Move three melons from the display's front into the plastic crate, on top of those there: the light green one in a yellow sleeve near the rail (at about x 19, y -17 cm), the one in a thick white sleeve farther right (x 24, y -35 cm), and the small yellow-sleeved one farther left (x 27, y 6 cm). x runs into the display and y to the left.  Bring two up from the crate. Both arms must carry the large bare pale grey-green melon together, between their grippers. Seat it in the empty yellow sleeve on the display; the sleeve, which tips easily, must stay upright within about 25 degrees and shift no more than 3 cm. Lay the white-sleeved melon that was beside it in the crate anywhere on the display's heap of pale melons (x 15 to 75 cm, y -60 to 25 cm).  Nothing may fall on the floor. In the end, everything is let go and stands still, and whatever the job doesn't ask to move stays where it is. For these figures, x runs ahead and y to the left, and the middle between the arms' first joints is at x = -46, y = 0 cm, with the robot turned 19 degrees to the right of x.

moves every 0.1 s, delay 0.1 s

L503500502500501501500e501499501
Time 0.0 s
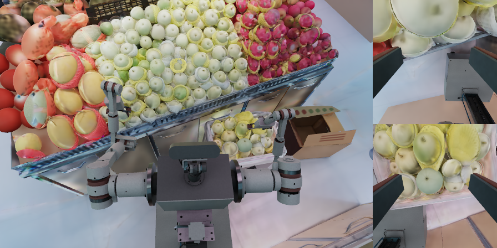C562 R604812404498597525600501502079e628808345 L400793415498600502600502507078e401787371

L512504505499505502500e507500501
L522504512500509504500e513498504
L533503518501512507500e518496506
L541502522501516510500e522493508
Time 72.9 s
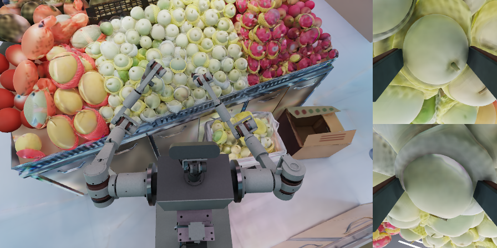C562 R525792498516566573402504517074e568776382 L427788465466592520464507407071e408758390

R500500501500500500477 L500501500500500499480
R500500500500500500477 L500501500500500499480
R500500500500500500477 L500501500500500500480
hold
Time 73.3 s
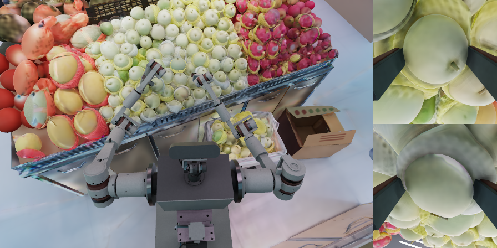C562 R525792498515566573402503518073e568775382 L427788465467592520464508407071e408757390

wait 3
R500498500 L501498500
R500496499 L501495499
R499491496 L501490499
R498487494 L502486499
R497479492 L504479497
R497473489 L505471497
R509468478496505504490 L521467490500503493490
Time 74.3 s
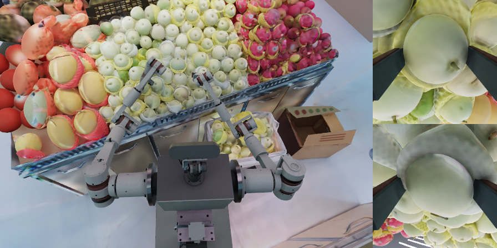C562 R525786494516567572402504518073e568773383 L428780463467592519465506407071e410754391

R521466467491510507490 L536465482500506486490
R524463465491511508490 L540465479500507484490
R524463465491511509490 L540465479499507483490
R513478482495506505490 L523480488500504490490
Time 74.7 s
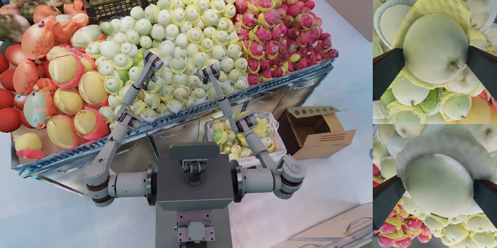C562 R536771478519579558406498533073e567767386 L445765455491597520458515411071e414751393

R502493498 L506494498
R500500500
hold
hold
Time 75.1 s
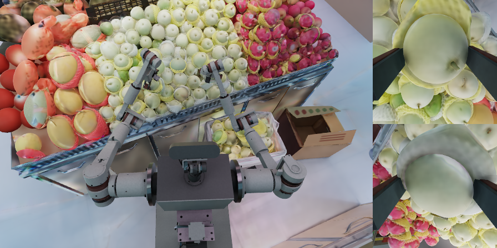C562 R536769478519580557406497535073e567765388 L447764454494598521457516411071e417750393

hold
hold
L514508500502501499490e503506498
L553530494506503495490e508523492
L598551477508508489490e514541484
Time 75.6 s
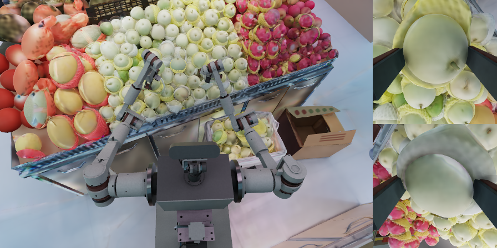C562 R536769478519580557406497534073e567765388 L456768455497596527458523412071e418756390

L629565447506513483490e519553475
L635561416501514478490e520554470
L615547403495514479490e517545471
L570527427494510487490e512528480
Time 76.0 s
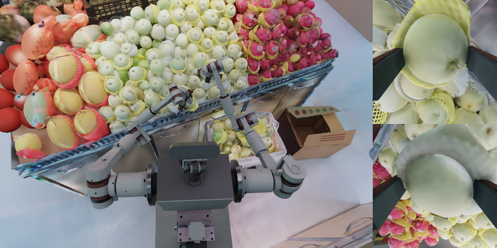C562 R536769478519580557406497534073e567765388 L513793426531591528451540422070e425773382

L524509470498504496490e505511492
L504501495
hold
hold
